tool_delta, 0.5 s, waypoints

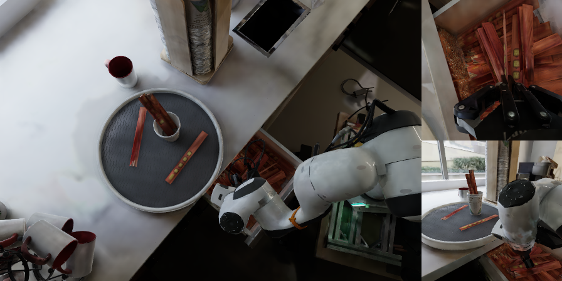R 127 1198 128, 19 89 42, 43 31 -85, 5. Camera 1131, 0 97 24, 100 0 0

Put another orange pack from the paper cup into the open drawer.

R487494501504498502496
